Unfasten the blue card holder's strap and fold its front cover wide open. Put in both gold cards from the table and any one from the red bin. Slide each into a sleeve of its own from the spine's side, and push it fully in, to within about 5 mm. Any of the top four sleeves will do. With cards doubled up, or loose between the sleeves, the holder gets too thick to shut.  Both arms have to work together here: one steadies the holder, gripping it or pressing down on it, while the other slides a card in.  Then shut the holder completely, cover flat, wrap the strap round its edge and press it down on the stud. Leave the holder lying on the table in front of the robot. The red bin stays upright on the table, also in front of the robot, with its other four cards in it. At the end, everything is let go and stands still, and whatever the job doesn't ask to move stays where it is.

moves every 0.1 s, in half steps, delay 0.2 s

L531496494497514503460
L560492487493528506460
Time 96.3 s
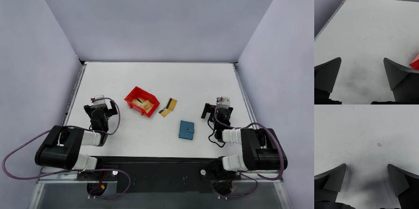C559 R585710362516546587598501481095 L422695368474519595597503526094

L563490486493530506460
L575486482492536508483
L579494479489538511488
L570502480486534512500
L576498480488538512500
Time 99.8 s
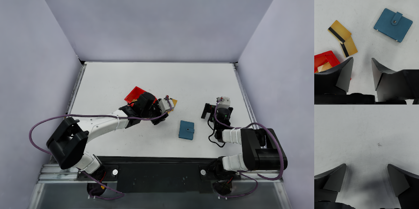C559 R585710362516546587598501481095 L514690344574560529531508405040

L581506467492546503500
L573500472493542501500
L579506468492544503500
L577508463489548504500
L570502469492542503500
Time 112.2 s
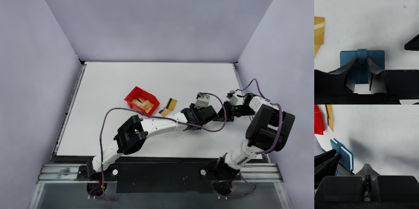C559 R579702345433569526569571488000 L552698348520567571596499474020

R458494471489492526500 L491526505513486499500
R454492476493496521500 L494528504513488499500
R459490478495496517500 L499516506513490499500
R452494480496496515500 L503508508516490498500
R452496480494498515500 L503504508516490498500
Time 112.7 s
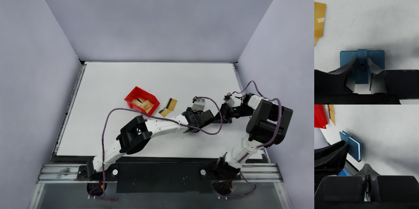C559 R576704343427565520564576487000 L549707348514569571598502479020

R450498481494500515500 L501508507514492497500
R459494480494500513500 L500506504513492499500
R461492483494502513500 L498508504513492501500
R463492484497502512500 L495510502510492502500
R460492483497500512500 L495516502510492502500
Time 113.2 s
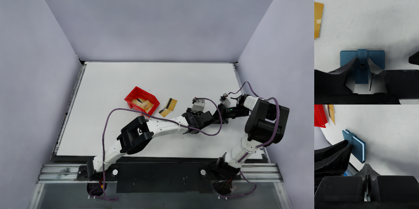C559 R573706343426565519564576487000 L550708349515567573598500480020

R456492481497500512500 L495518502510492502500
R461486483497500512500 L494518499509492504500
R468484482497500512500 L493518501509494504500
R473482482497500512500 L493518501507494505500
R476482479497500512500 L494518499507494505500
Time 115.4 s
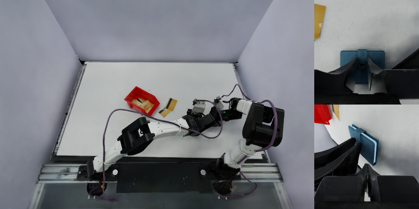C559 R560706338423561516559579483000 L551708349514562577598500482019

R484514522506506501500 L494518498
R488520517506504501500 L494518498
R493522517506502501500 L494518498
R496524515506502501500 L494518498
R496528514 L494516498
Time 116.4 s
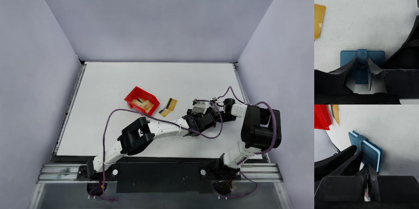C559 R556710341424561521559579483000 L551708349514562577598500482019

R498520506 L494516498
R499520506 L494516498
R499520506 L494516498
R500520504 L495516496
R500520504 L495516496
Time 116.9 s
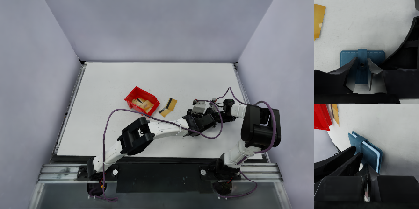C559 R556710341423560522557580483000 L551708349514562577598500482019

R503518503501498494500 L494516498
R506518502501498492500 L494516498
R506518502501498492500 L494516498
R506518502501498492500 L496508498494500504500
R506518502501498492500 L498500499490500502500
R506518502501498492500 L499492502488500503500
R506518502501498492500 L501486503486500503500
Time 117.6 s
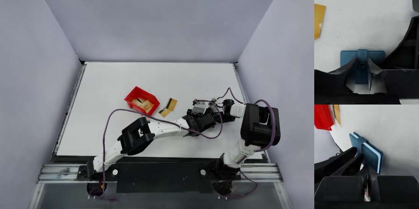C559 R555710341421558521555581482000 L551708349514562577598501482019

R506518502500498489500 L502478505481500503500
R506518502500498489500 L502470510478500501500
R506518502500498489500 L503462512476500501500
R506518502500498489500 L503456514477500499500
R507518503502498490500 L503448519477500497500
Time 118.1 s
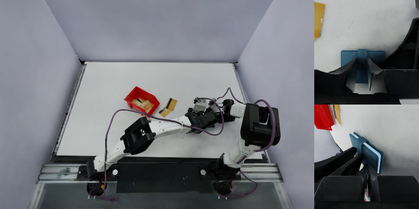C559 R555710341421558521555582482000 L551708350510569571598504482019

R506518502502498490500 L504442521480500496500
R506520501502498490500 L505444519488500493500
R506520501500498489500 L503446519495498491500
R506520501500498489500 L504446517503498488500
R508520501500498489500 L504446517505498489500
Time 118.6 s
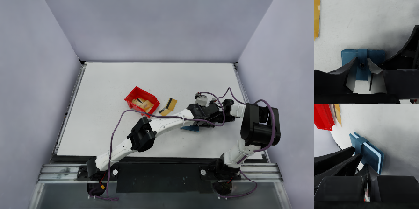C559 R555710341421557522555582482000 L551707350507579561598505481019

R508520501500498489500 L504446517505498489500
R508520501500498489500 L504446517505498489500
R508520501500498489500 L504446517505498489500
R508520501500498489500 L504448515507498490500
R509520499500498489500 L504450515507498490500
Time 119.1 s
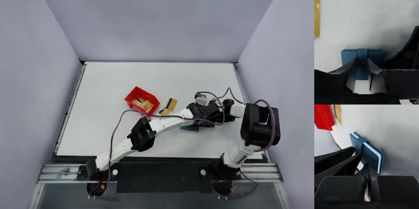C559 R555710341421557522554582483000 L551707350508579560598505481019

R509520499498498488500 L507452514508498491500
R510520498498498488500 L508452512508498491500
R510520498498498488500 L508456512508498491500
R512522498498498488500 L509460510508498491500
R512522498497498486500 L509464510508498491500
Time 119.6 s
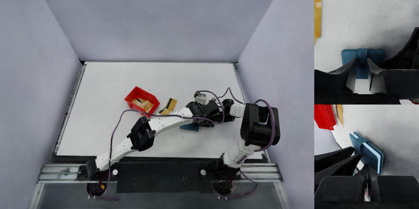C559 R554709342420556522553583484000 L550706351507580560598505481019

R512524498497500486500 L511468511508498492500
R514526497498500484500 L511476509508500492500
R516528498498500484500 L510486507507500494500
R516528498499498482500 L510502498
R512518498498498488500 L501522487
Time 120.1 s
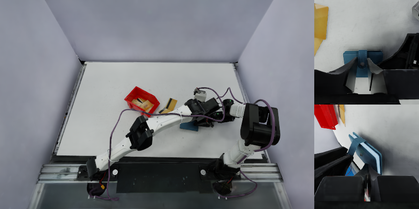C559 R554710342420557522554582483000 L551698354511576564599500483015

R510518498498498488500 L486570477488504519514
R510516498498498488500 L480602472482506527500
R510518498498498488500 L479598473480504526496
R510516498498498488500 L480588476482504523486
R510516498498498488500 L485564478486504518490
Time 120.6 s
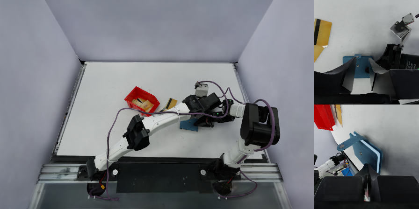C559 R554710342420557522554582483000 L553692356515572568599494484023

R510518498498498488500 L496522485492504508500
R510518498498498488500 L503492493
R510516498498498488500 L507482499
R510516498498498488500 L511482500502500494500
R510516498498498488500 L510480502502500494500
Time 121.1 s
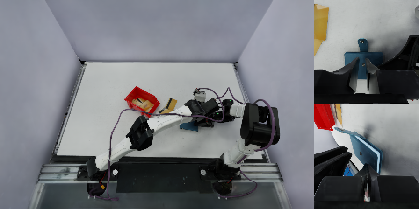C559 R554710342420557522554582483000 L550703353508578562599503483013

R510516498498498488500 L508482501502500494500
R510518498498498488500 L504496502
R510516498498498488500 L498506499
R510516498498498488500 L498506499
R510516498498498488500 L498506499
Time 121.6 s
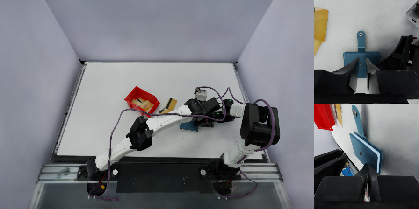C559 R554710342420557522554582483000 L551700353510577563599501483013

R510518498498498488500 L499504502
R510518498498498488500
R510516498498498488500 L504496502
R510516498498498488500 L504496502
R510518498498498488500 L504496502501500498540
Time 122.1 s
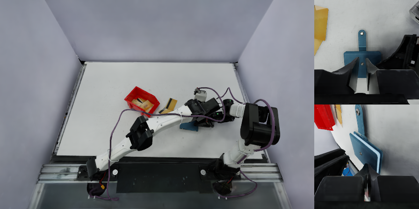C559 R554710342420557522554582483000 L551701353509578562599502483013

R510516498498498488500 L503496503501500498540
R510516498498498488500 L503496503501500498540
R510516498498498488500 L504496502501500498517
R510516498498498488500 L504496502501500498512
R510516498498498488500 L504496502
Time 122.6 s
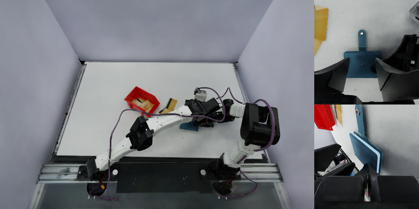C559 R554710342420557522554582483000 L551701353509578562599502483065

R510516498498498488500 L504496502
R510516498498498488500 L504496502
R510518498498498488500 L502498501
R510498498498498488500 L489484495
R510478498498498488500 L479466489
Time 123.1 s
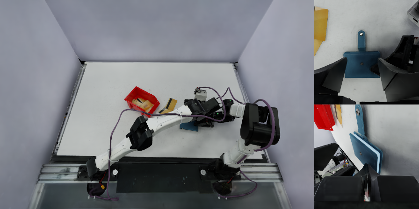C559 R554710342420557522554582483000 L551700353510577563599501483068

R520470504498498488500 L461452490
R528464510500500489500 L449426493500504500500
R538468518502500494500 L433416508497510497500
R540468524 L427418528496518494500
R541472526 L418436543493522497500
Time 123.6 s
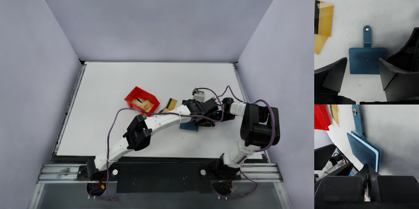C559 R556709342424562519560578483000 L546697350508579561598504481068

R538480523 L411454555491522501500
R533482519 L412466554490524502500
R532482518 L414470544489528504500
R524480515502500505500 L436472527493526501500
R517484512502500505500 L436468527494526499500
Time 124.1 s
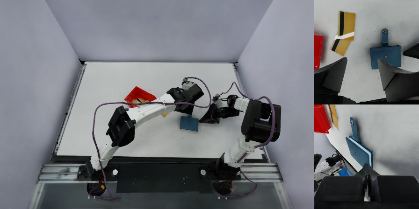C559 R563709347425563520561577483000 L530690359514583554596503472068

R509490508502500505500 L432470527493528501500
R508496508504502506500 L419472531490528502500
R507502509504502506500 L409480535490528502500
R506504511504504506500 L402490532490528502500
R507502509504504506500 L423496517493524501500
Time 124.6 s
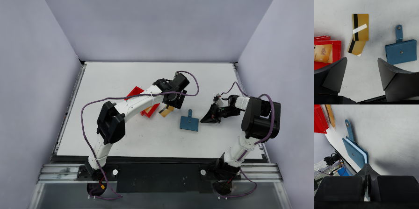C559 R565711347425563518561577483000 L517687366519586547592502460068

R505504509504504506500 L430500516493524501500
R504504506504504506500 L432502517494526499500
R505502504504504506500 L442502512496522500500
R504498502501504507500 L433502515496520500500
R504496502502504505500 L438498517496520498500
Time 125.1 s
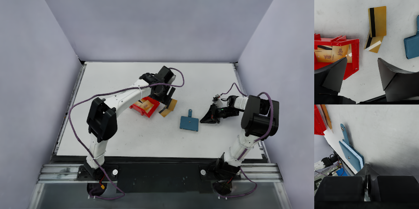C559 R565714348425563518561578484000 L503690370521590539587502450068

R504496502502504505500 L440496513496522498500
R504496500502504505500 L455494509497516497500
R504496500502504505500 L459494504499516497500
R504496500 L468494499499514497500
R504496502 L468494499499514497500
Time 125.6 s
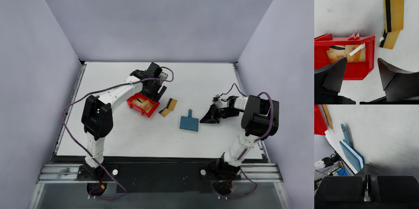C559 R565714348424562519560579484000 L494691374522591535583501444068

R502496501 L466492503499510497500
L466492503497508497500
L470492500497508497500
L470494498497508497500
L471494496496508498500
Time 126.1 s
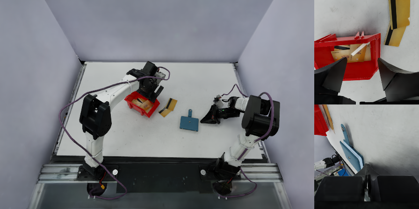C559 R566714348424561520559579483000 L490692375524591533580501440068

L473496493496508498500
L478494491496506498500
L481496488496504498500
L484496487
L484496487
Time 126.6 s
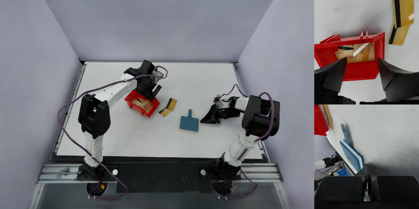C559 R566714348424561521559579484000 L488692377525591533578501438068

L484496487
L484496487
L486494487
L492492492
L496492494
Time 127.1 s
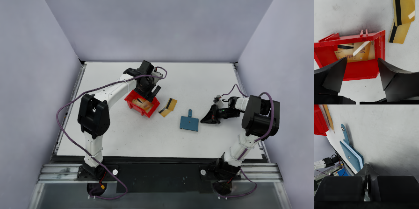C559 R566714348424561521559579484000 L486692376526591531578500437068

L500498496
L498504495
L499506497
L499504497
L500504500
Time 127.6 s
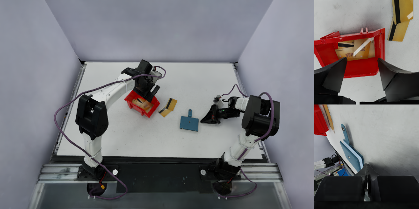C559 R566714348424561521559579484000 L486691375527591531577499437068

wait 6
R494498504 L496520505503500499500
R487498505 L490538509
R481498505 L492556509
R478498506 L497554518508500497500
R472498503 L505550524511500494500
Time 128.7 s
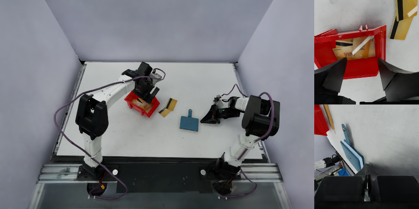C559 R565714348424561521559579484000 L484697373524593528578498437068

R473498502 L509548524511502494500
R478498499 L511536524511502494500
R482498501 L511532524509500493500
R482498501 L509532524509500495500
R482498501 L507534518506500496500
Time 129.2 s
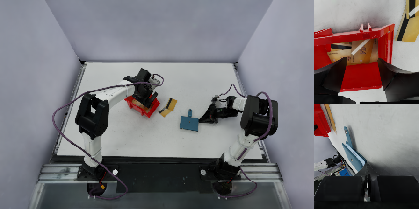C559 R562714349423560521557580482000 L484704373526592530578499437068

R485498500 L506536516
R489498500 L504536515
R492498499 L505536513
R492498499 L503536512
R494498498 L503536512
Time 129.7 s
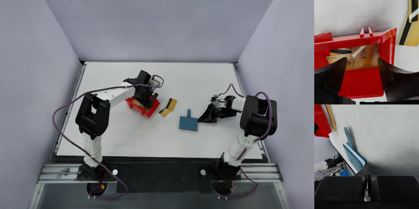C559 R561714349423560521557580483000 L484707374527591532578499437068

L503534512
L504530511
R503504499 L504524511
R503504499 L502520510
L502518510
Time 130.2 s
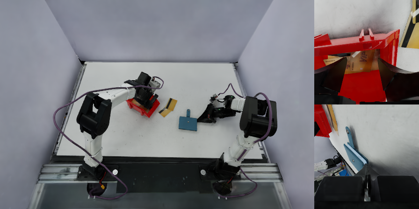C559 R560713349423560521558580484000 L484710375527591532578499437068

L502520510
L502520510
L501518507
L500512504
L501504503
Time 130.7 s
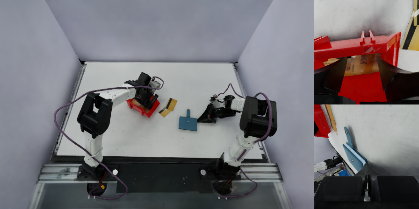C559 R560714349424561521559579483000 L484712376527591532578499437068

L501504498
L499504497
L500504496
L500504496
L500504496
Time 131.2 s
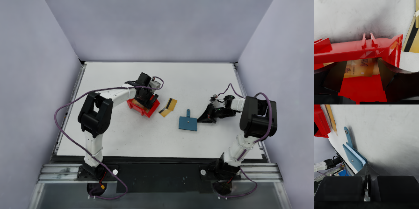C559 R560714349424561521559579483000 L485712376527590533578500437068

L500504496
L500504496
L500504496
L500504496
L500504496
L500504496
L499502497
L499502497
L499502497
L499502497
L499502497
R500490500 L499504497497500501474
R500482500 L499504497497500501474
R500476500 L500506496497500501481
R499476502 L500506496497500501489
R499476502 L500506496497500501489
R501476503 L500506496497500501489
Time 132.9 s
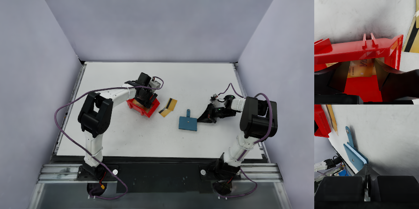C559 R560712349424561521559579484000 L485712377528590534578500437054

R500472504 L500506496
R502468505 L500504496
R501472507 L500506496
R501478509 L500506496
R501484509 L500504496
